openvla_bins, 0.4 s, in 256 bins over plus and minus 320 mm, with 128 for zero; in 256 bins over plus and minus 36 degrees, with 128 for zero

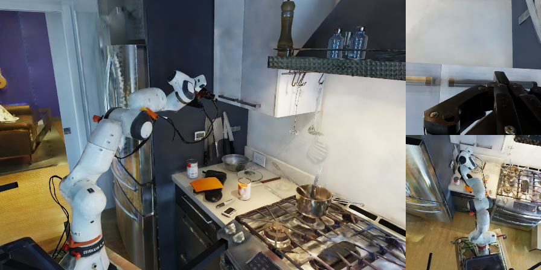R 75 -209 1676, 69 28 67, -62 -24 74, 0. Camera 842, 0 -95 -30

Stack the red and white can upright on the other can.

128 128 128 128 128 128 0
